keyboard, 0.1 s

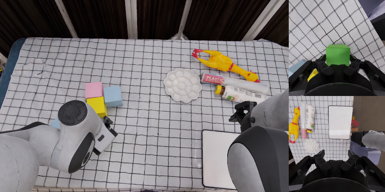R 252 517 93, -1 100 1, -7 1 -100, 85. L -163 779 139, 0 100 0, -65 0 -76, 85. Camera 831, 2 93 38, 100 -2 0

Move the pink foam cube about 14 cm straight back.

L> a1 r16 w2 e1 x1
